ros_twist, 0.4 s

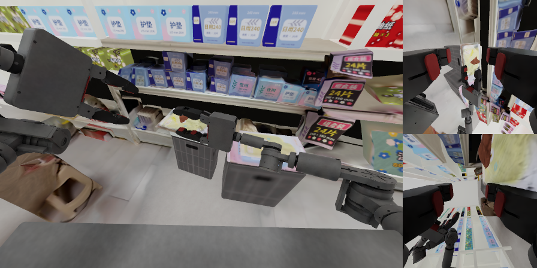R 688 130 615, 40 92 -4, -11 1 -99, 106. L 616 313 752, 64 -27 -72, 64 -32 70, 106. Base. Camera 133 3 1046, 73 2 -68, 2 -100 0

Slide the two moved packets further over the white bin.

right_twist: {linear: {x: 0.012, y: -0.002, z: 0.000}, angular: {x: 0.01, y: 0.03, z: 0.00}}
right_gripper: {position: 0.106}
left_twist: {linear: {x: 0.000, y: 0.000, z: 0.000}, angular: {x: 0.00, y: 0.00, z: 0.00}}
left_gripper: {position: 0.106}
cmd_vel: {linear: {x: 0.000, y: 0.000}, angular: {z: 0.000}}
